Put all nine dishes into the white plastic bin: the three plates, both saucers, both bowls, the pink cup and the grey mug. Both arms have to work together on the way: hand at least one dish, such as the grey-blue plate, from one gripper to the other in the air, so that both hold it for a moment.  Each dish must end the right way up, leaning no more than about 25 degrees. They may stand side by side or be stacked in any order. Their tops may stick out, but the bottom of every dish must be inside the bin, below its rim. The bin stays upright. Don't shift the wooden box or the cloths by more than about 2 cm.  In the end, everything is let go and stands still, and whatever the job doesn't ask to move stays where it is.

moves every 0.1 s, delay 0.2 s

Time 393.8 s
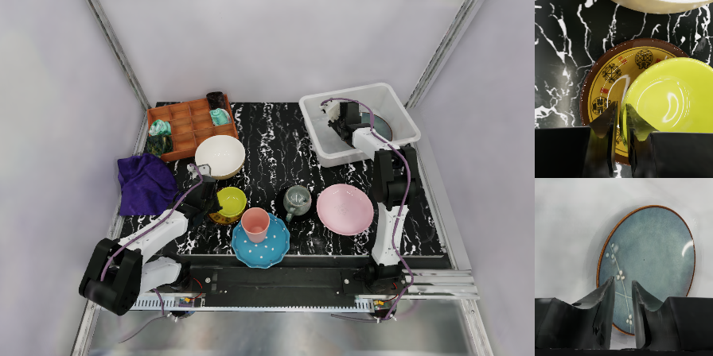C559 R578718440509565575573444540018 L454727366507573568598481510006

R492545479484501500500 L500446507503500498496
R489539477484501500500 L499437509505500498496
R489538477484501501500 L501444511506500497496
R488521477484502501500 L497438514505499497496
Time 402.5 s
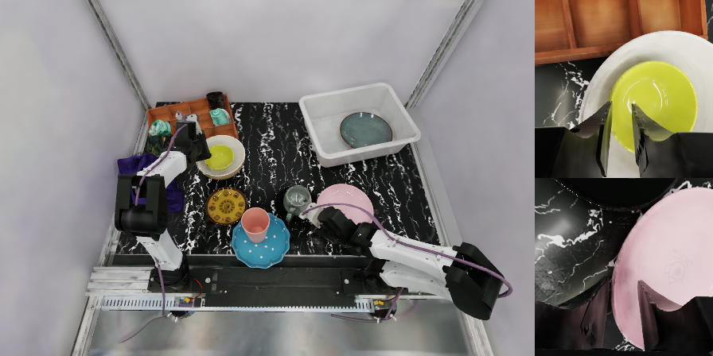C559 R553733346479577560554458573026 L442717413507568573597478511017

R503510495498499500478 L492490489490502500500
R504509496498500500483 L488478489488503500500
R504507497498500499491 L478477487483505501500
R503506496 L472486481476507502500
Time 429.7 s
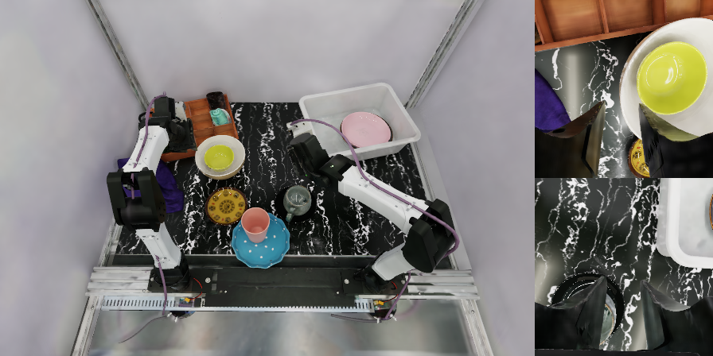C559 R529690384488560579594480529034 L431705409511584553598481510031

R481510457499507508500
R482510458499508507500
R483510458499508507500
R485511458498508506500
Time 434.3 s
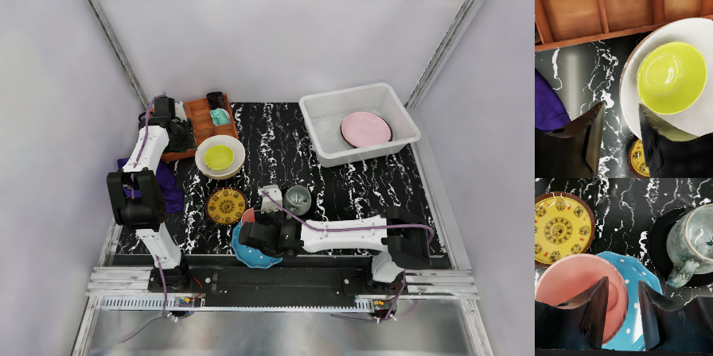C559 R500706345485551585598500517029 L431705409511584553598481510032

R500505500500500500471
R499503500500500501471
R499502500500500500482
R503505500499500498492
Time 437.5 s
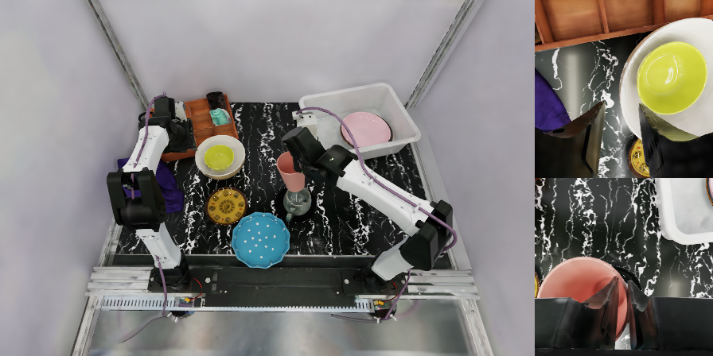C559 R528679381496562578599492512008 L431705409511584553598481510032

R515449539514496513493
R515450541514497512493
R515452542515497511493
R515455543514497510493
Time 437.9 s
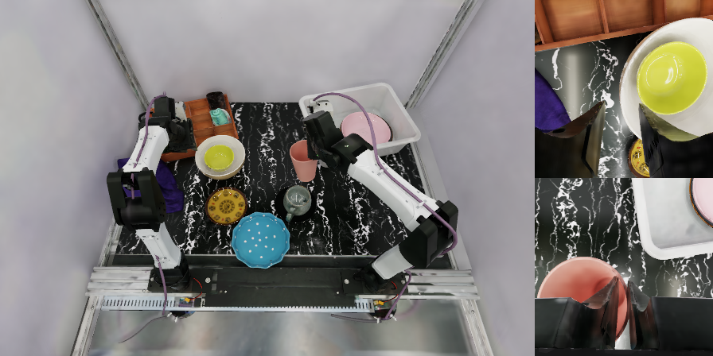C559 R540677392497563577599495509008 L431705409511584553598481510032

R516459545514497509493
R517460546514497509493
R517458546515497508493
R517457546515498508493
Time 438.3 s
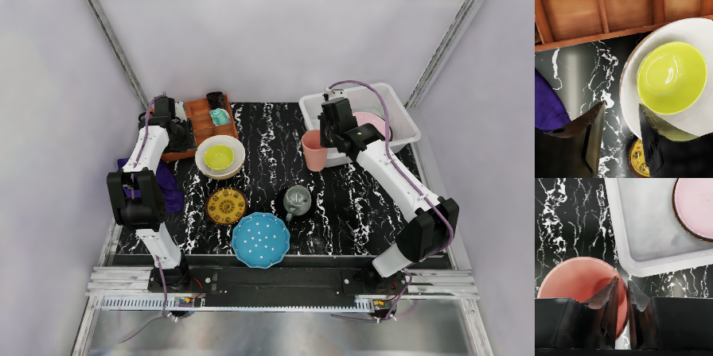C559 R548677400498564577600496506008 L431705409511584553598481510032

R517456548516498508493
R522459550516499505493
R523462549516499505493
R522463548515498504493
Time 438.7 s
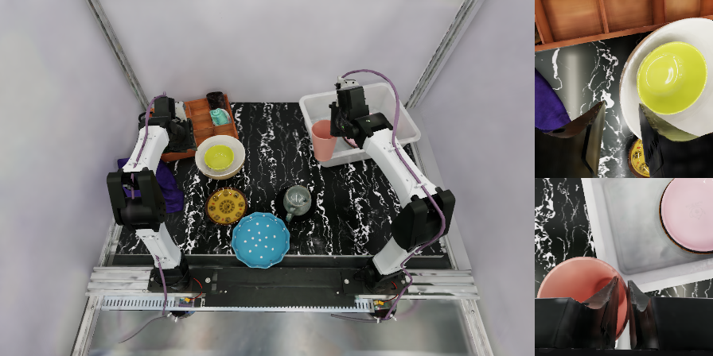C559 R557677410498564577600499503008 L431705409511584553598481510032

R521464548515498504493
R520462550516498504493
R519460550516499504493
R518458550517498504493
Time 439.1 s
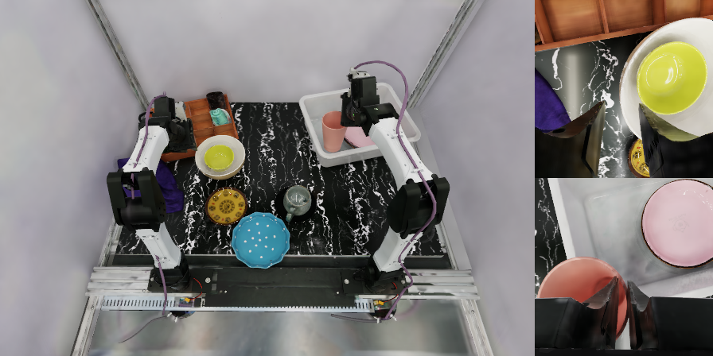C559 R568680422502565576600500498007 L431705409511584553598481510032

R515460552517498503493
R515464552516499503493
R513467552515499503493
R507471552514499502493
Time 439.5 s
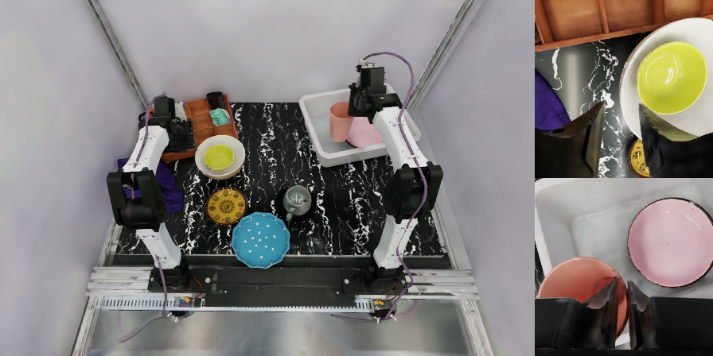C559 R575680433504563577600500495007 L431705409511584553598481510032

R503475551514499502493
R499476548513499502493
R488479542513499502493
R479480538513500502493
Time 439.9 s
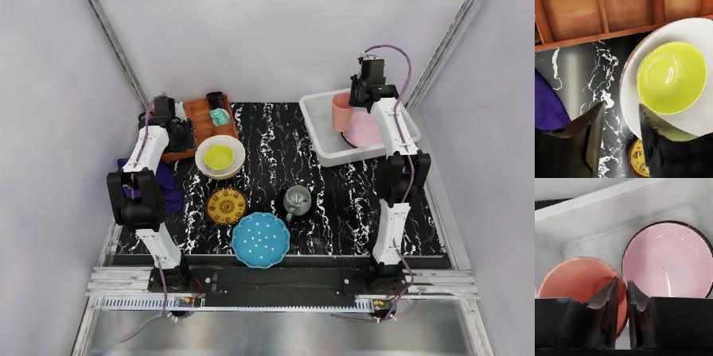C559 R578684447505562578600501493007 L431705409511584553598481510032

R472481532512500502493
R466480528513501502493
R462479523513500503493
R465479517513501503493
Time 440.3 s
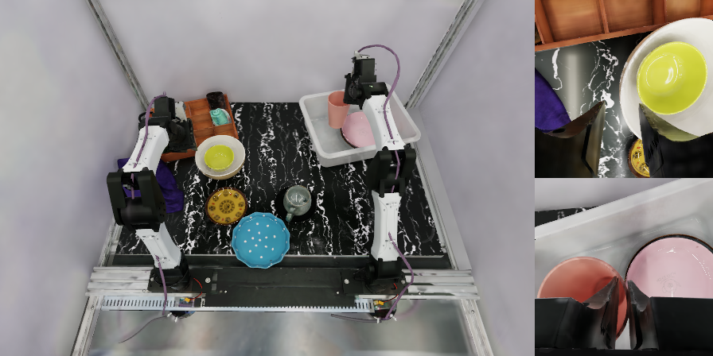C559 R576692457507562578600500492007 L431705409511584553598481510032

R473472518514501504493
R483464518516502504493
R491465518516502504493
R494465517517501504493
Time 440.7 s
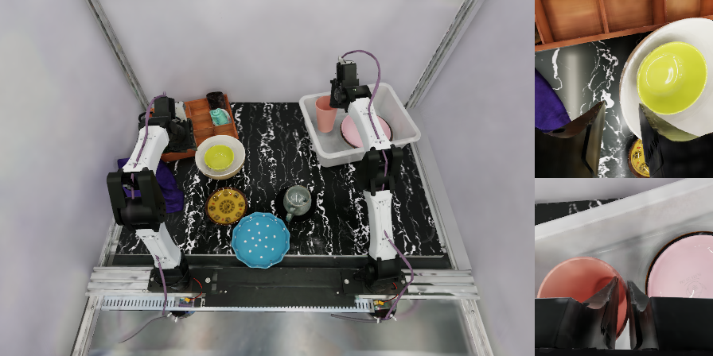C559 R566699458507565576600498492007 L431705409511584553598481510032

R494468516517501504493
R493465515516500504493
R492449516519500505493
R492447516519500505493
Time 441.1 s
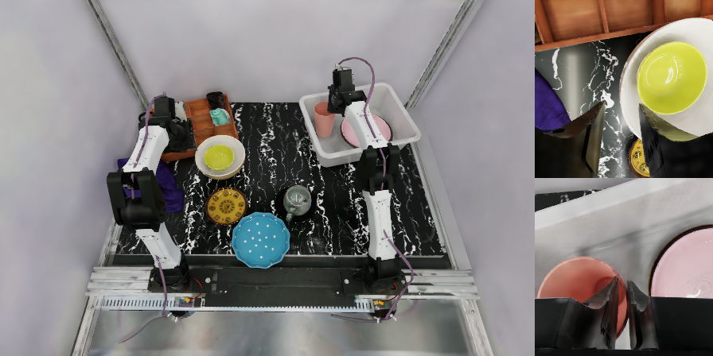C559 R566707458509566574600497491007 L431705409511584553598481510032

R492449515519500505493
R492451513518499505493
R492452512517499505493
R492451512516499504493
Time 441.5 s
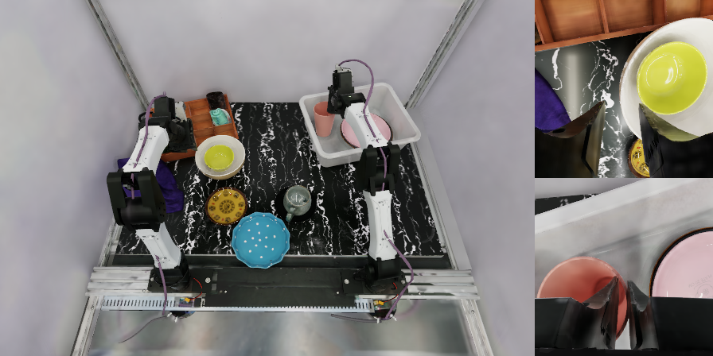C559 R566707459509564576600498490007 L431705409511584553598481510032

R492452512515499504493
R492452512515499504493
R492452512515499504493
R492452512515499504493
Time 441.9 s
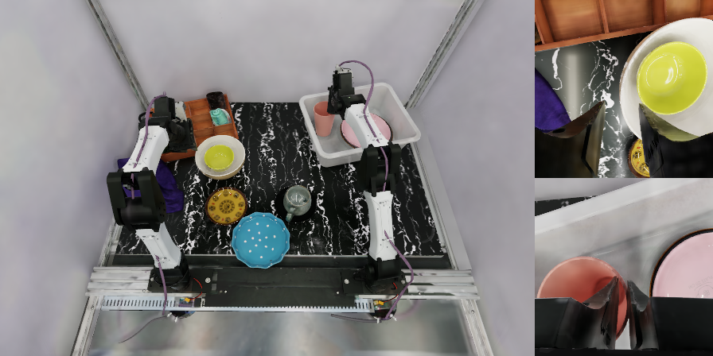C559 R566707459509563577600498490007 L431705409511584553598481510032

R492452512514499504493
R493454510513499504493
R494458508512499503493
R495464507510499503493
R496476506507499502493
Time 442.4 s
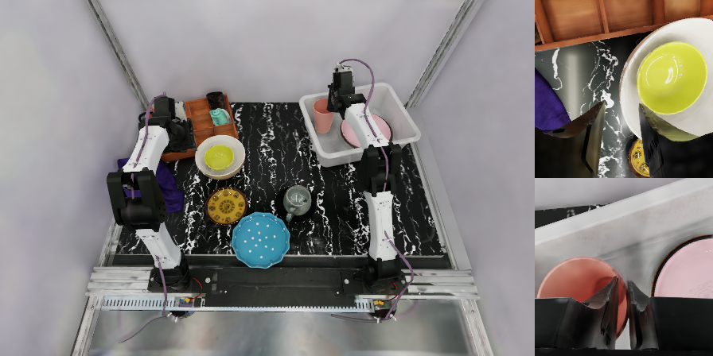C559 R566703460508560580600500490007 L431705409511584553598481510032

R498492504
R499507502
R500515499496500500493
R500516499496500500493
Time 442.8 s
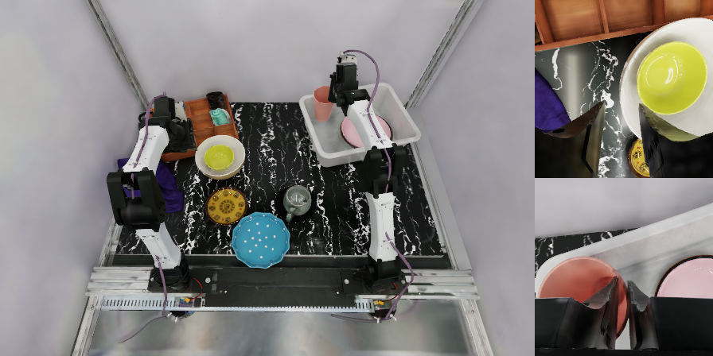C559 R565692463507551586600503491007 L431705409511584553598481510032

R500515499496500499493
R501515499496500499493
R501515499496500499493
R501514499496500499493
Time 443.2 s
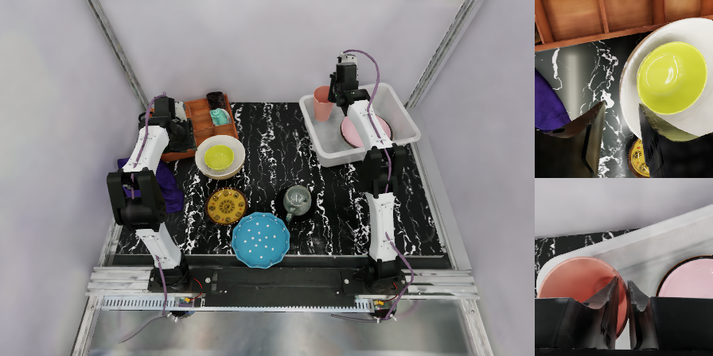C559 R564692463506551586600504491007 L431705409511584553598481510032

R501513499497500499493
R501512500
R500510500
R500507500
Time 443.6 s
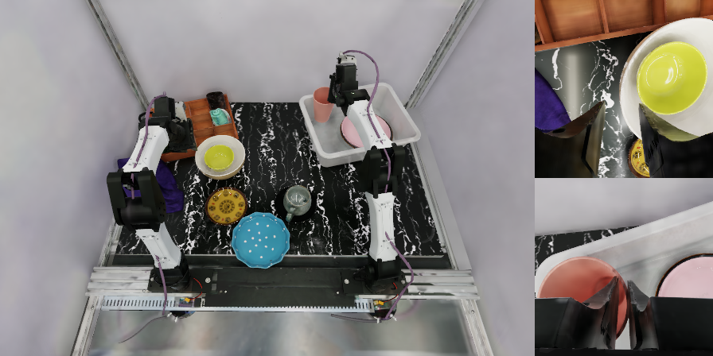C559 R564693462506552585600503491007 L431705409511584553598481510032

R500506499
R501503499
hold
hold
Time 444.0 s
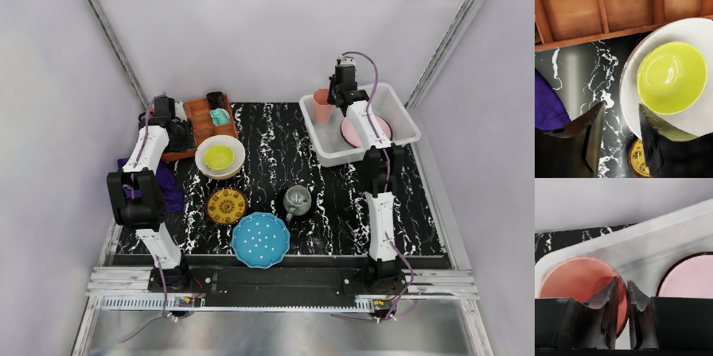C559 R564695462506553585600503491007 L431705409511584553598481510032

R501515499500500502493
R501527499502500504493
R501529499503500505493
R500510502507500506493
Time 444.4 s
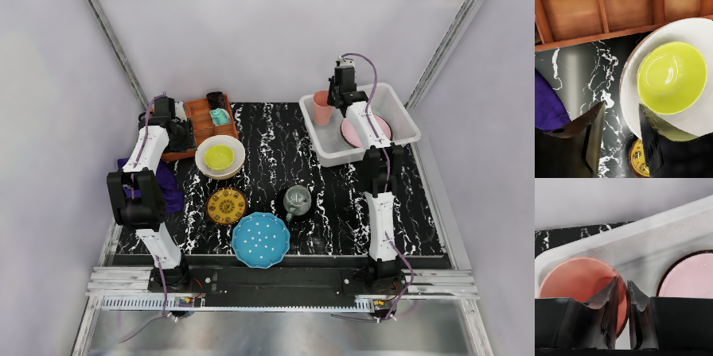C559 R564700462506555583600502491007 L431705409511584553598481510032

R498495503507500505493
R499498503505500504493
R500498501502500503493
hold
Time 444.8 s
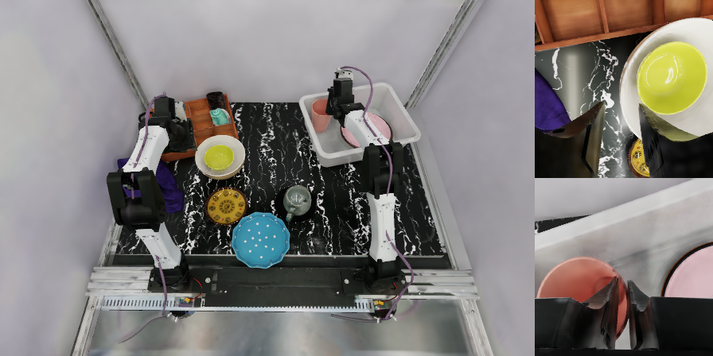C559 R564707462505552585599506491007 L431705409511584553598481510032

R501499498500500502514
R502499498500500502512
R502499498500500502510
R502495499
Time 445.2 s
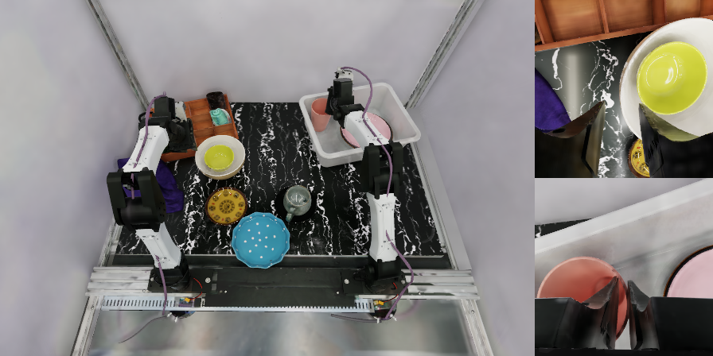C559 R564708462505552585599506491013 L431705409511584553598481510032

R501491500
R501491500
R502479500
R502467500
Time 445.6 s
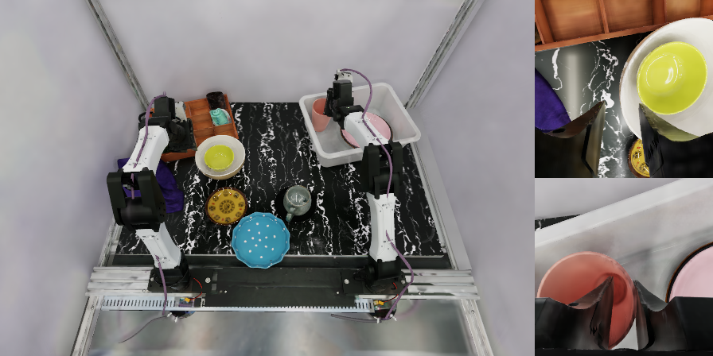C559 R564710461503553585599508491019 L431705409511584553598481510032

R502454497502498499500
R501441495503495499500
R499447481504490497500
R497454469504485495500
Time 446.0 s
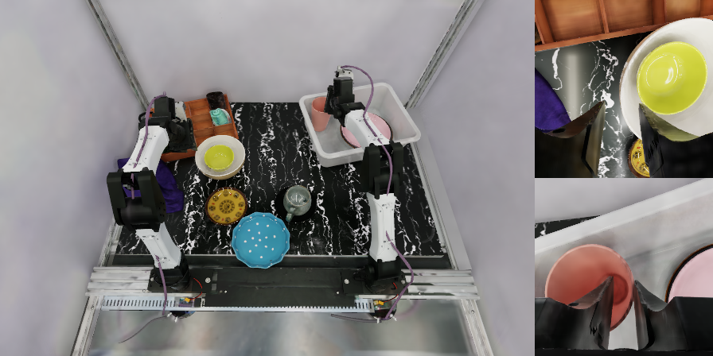C559 R563705462503553585599508492019 L431705409511584553598481510032

R495468458504481494500
R491475459506479493500
R488483462508478493518
R485488464509477493518
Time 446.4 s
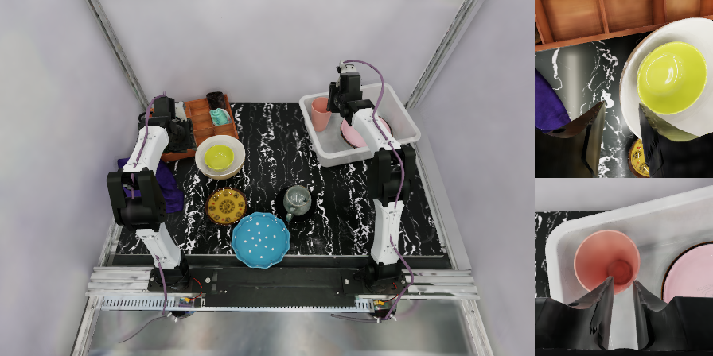C559 R561694451493552585600507504019 L431705409511584553598481510032

R483490465509476493514
R481487465510475493500
R480485465511474493500
R479485463511473493500
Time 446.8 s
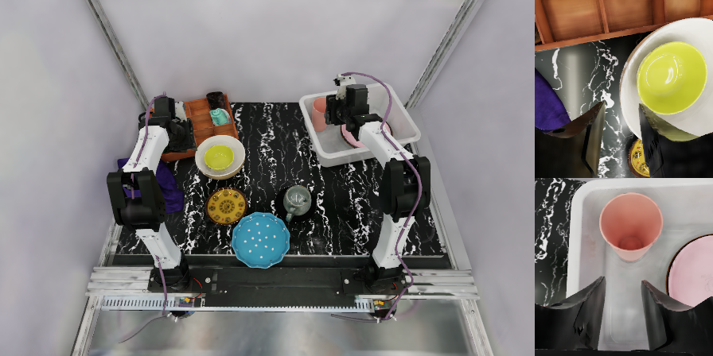C559 R558694437478551583597503524036 L431705409511584553598481510032

R478487462511472493500
R478490462511471492500
R477493461510471492500
R477495460510471492500
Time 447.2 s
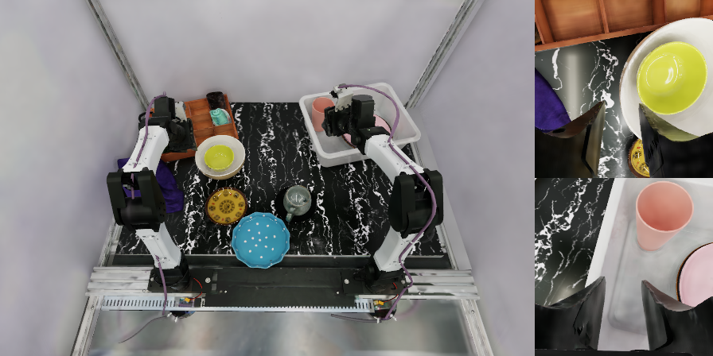C559 R553691425461547579589497545036 L431705409511584553598481510032

R477497459509470492500
R476498457509470492500
R475500456508469492500
R475504452507469492500
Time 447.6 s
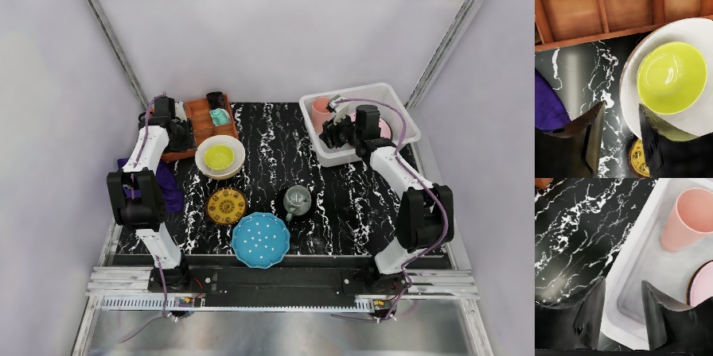C559 R549689413445543571575489565036 L431705409511584553598481510032

R474508450505468492500
R475511448504468492500
R475514448503468492500
R476516446503468492500
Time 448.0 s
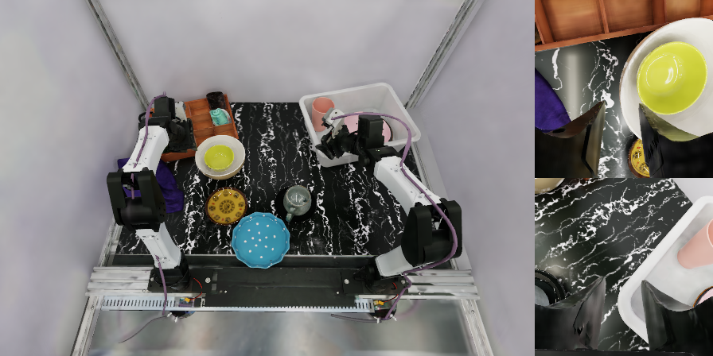C559 R542687399429541557553477582036 L431705409511584553598481510032

R477518445503468491500
R478519444502468492500
R479520444502468492500
R480521444501469492500
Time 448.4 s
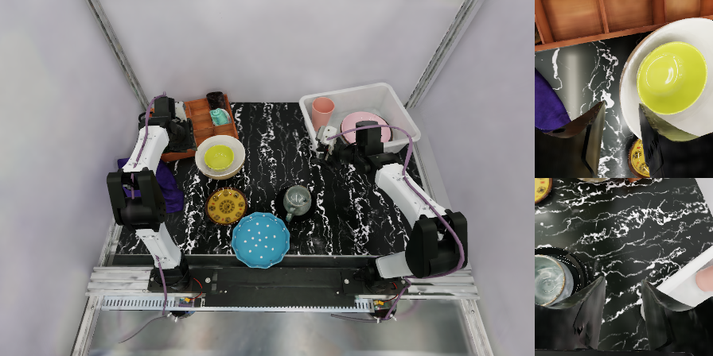C559 R536689386419544539527469591036 L431705409511584553598481510032

R481523443501469492500
R482523442501469492500
R483524442501470493500
R485524442500470493500
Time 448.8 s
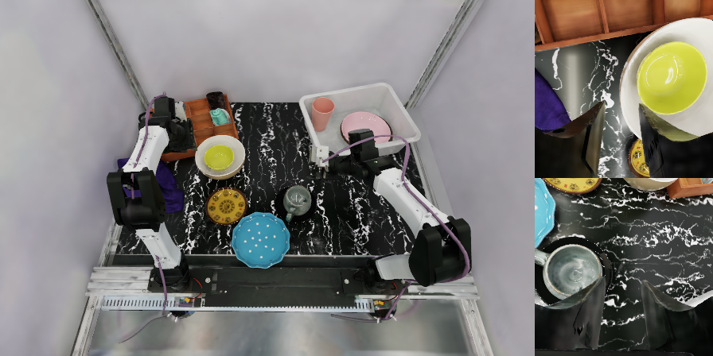C559 R531691374415548523504463593036 L431705409511584553598481510032

R485525442500470493500
R486525442500471493500
R487526442499472494500
R488526442499472494500
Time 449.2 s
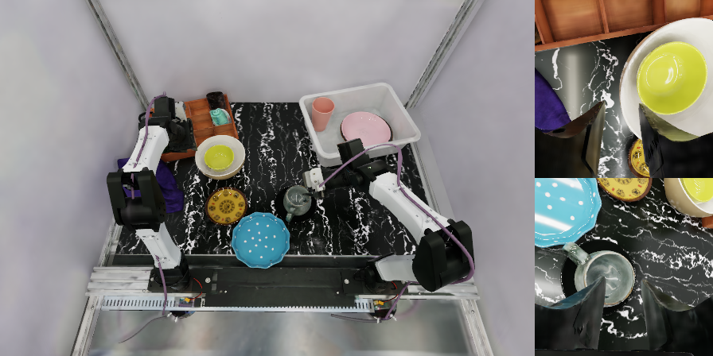C559 R527696361416554503477459588036 L431705409511584553598481510032

R489526445499473494500
R490527446500474493500
R492528447500475493500
R494529448500476492500
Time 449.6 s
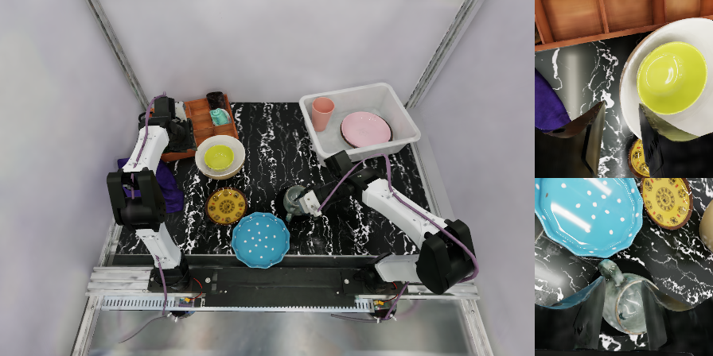C559 R521703345421559482451457576036 L431705409511584553598481510032

R495530452500479492500
R497530456500482492500
R500525467499488493500
R499520475500490495500
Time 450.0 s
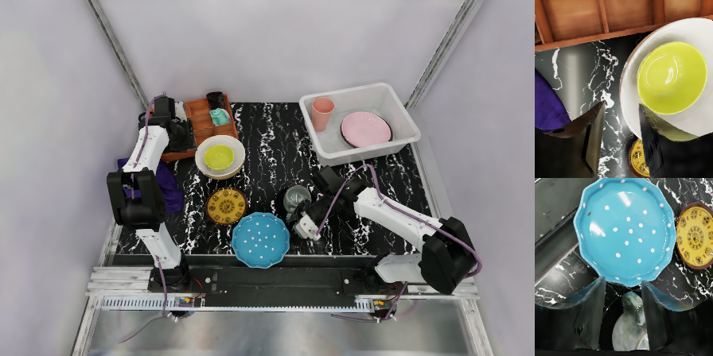C559 R518709332428562468435457563036 L431705409511584553598481510032

R498516481501492496500
R498516480500492496500
R500516481500493495500
R501514484499494495500
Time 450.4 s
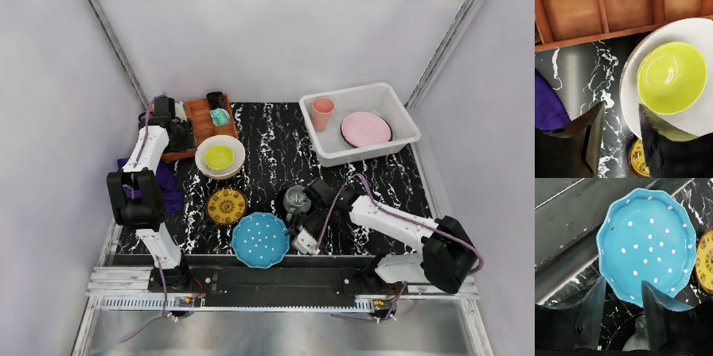C559 R516714324434565462427458554036 L431705409511584553598481510032

R502512488499496496500
R502511489498497496500
R503512488498497495500
R502512487498496495500
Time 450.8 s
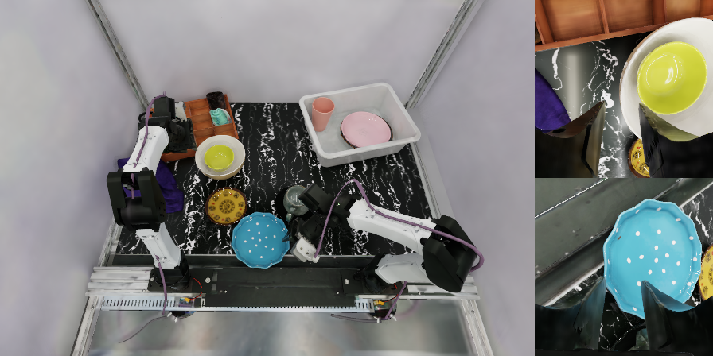C559 R515716321436566461425457551036 L431705409511584553598481510032

R502512486497496495500
R504512488497497495500
R505511490496498495500
R505510492496499495500
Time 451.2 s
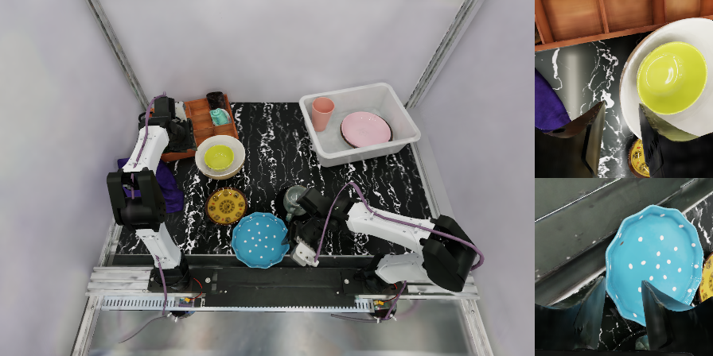C559 R514717319437567459423457547036 L431705409511584553598481510032

R505509493496499495500
R505509493496499495500
R506509493496499494500
R506509493496499494500
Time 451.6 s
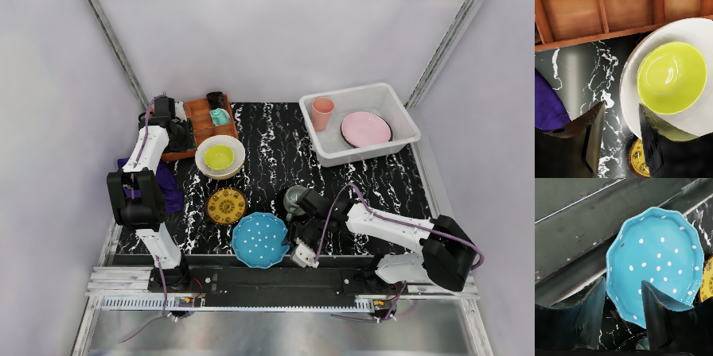C559 R514717319437566459423456547036 L431705409511584553598481510032

R506509494496500495500
R505506496497500496500
R503503498
R502502499
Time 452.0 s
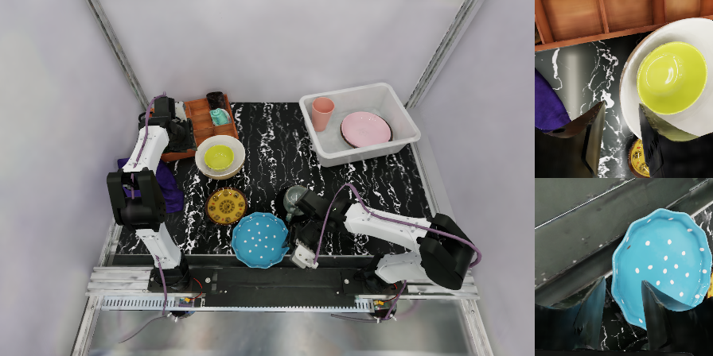C559 R515719318440567457422460547036 L431705409511584553598481510032

hold
hold
hold
hold
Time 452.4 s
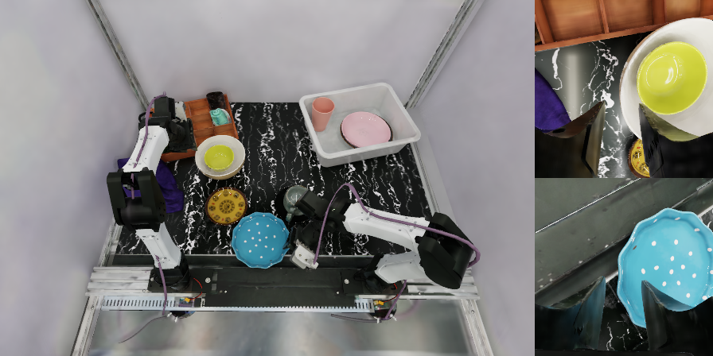C559 R516719317441568456421462548036 L431705409511584553598481510032

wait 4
R498511502503499504500
R496523504505498507500
R495528505505497509500
R490524508506496511500
R484516511506496511500
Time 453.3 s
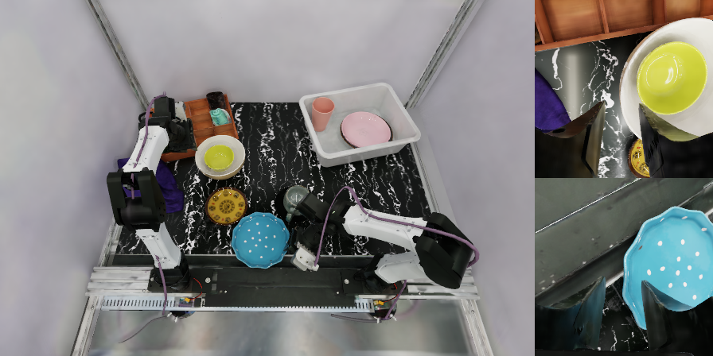C559 R517724316441568456421462548036 L431705409511584553598481510032

R482512511506497511500
R483510510504498509494
R485509508503499508494
R487507507502499507487
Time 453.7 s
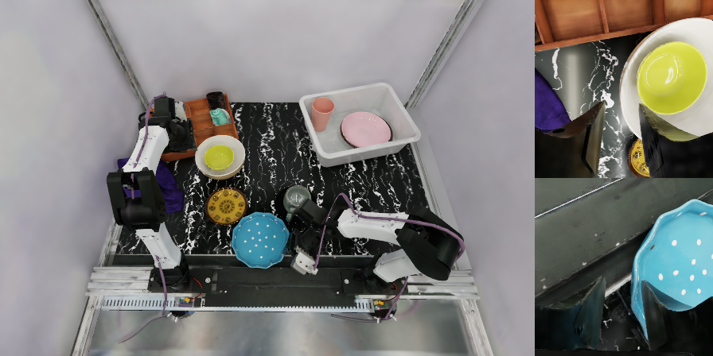C559 R515732317440568457421459544036 L431705409511584553598481510032

R488507505502499506491
R490503503501499506486
R495503501500499504492
R499503502501500502494
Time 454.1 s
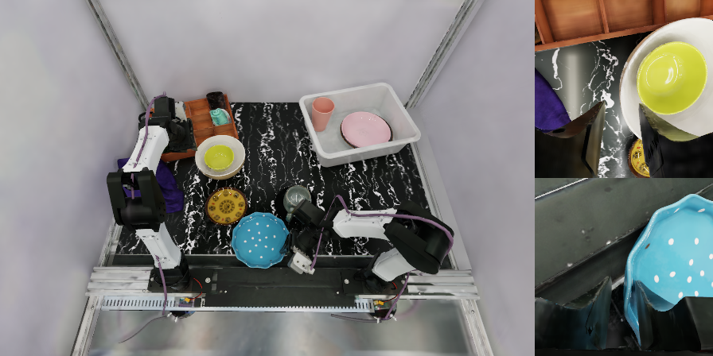C559 R512735319438566458422454543022 L431705409511584553598481510032

R501505501
R502505499
R502505500
R503504500500500499484
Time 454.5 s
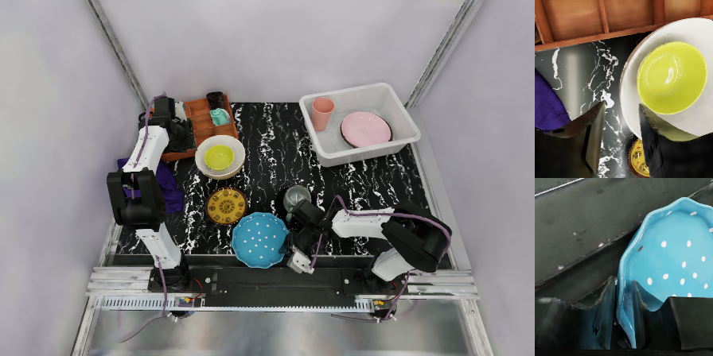C559 R511735320436564458423452542016 L431705409511584553598481510032

R503504500500500499484
R503504500500500499485
R503504499
R503504499
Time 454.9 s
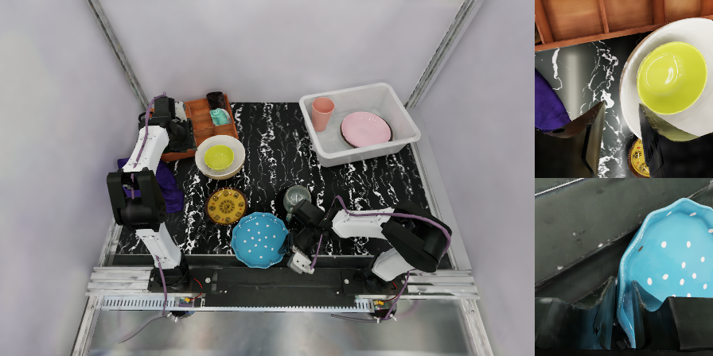C559 R511735320436564458424451542015 L431705409511584553598481510032

R503504499
R503505499
R503504500
R504504500
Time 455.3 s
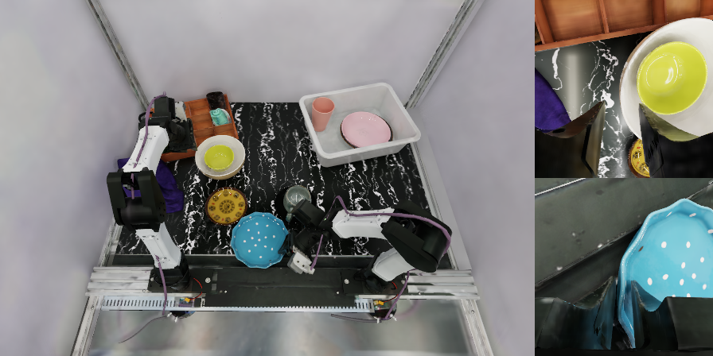C559 R510735319435563458424450542015 L431705409511584553598481510032

R504502500499501497490
R504501500
R503497500
R503494500
R501488501
R500483502
R499478503
R498473504500501499490
R495466504501501501490
R493461505501500502490
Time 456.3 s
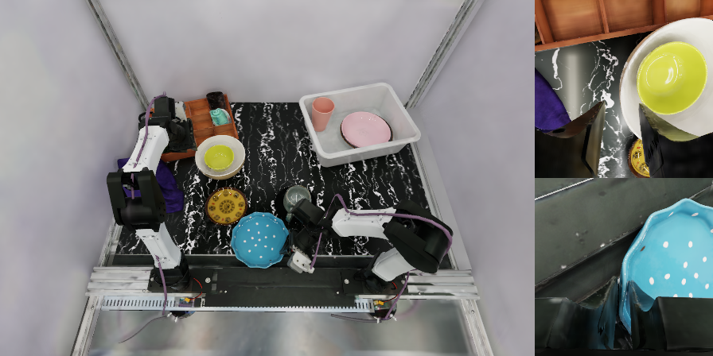C559 R511734319438565457422454543010 L431705409511584553598481510032

R491454505502500504490
R488448507502500506490
R486442507503499509490
R484438507504499511490
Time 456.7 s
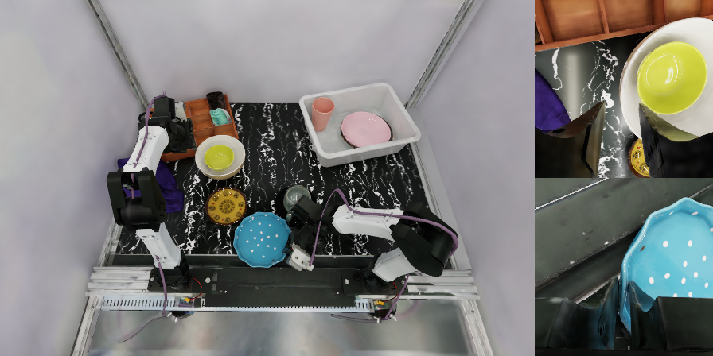C559 R513730319442568456420461545010 L431705409511584553598481510032

R485447506504498511491
R485458505504498511491
R482462507506497514491
R479462509507497515492
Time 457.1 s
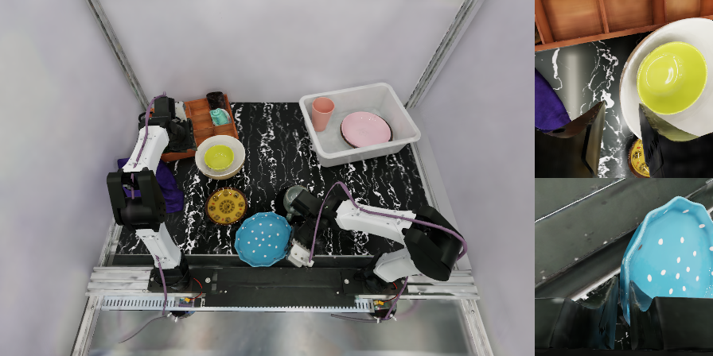C559 R515723318445570455419466547009 L431705409511584553598481510032

R479463509507497516492
R479463510507497516492
R479465510508497516492
R480470509507498514492
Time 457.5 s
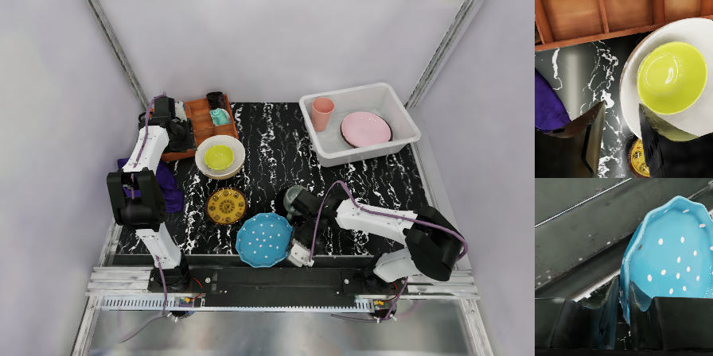C559 R515722318445570455418466547009 L431705409511584553598481510032

R484480506504498511492
R489491502502498508492
R493497500500498505492
R496500499500498503492
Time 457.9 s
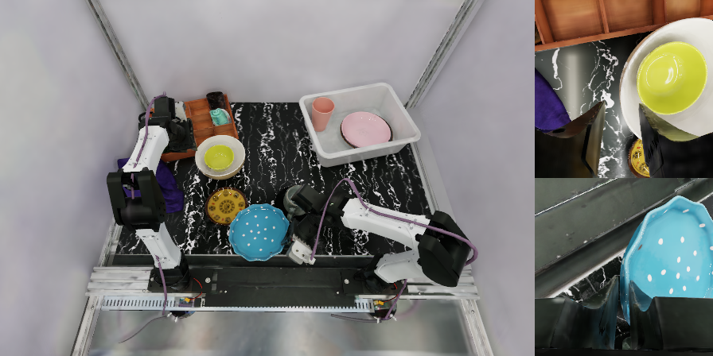C559 R511714321438567459422455544009 L431705409511584553598481510032

R498501499
R499503500
R500504500
R501504500
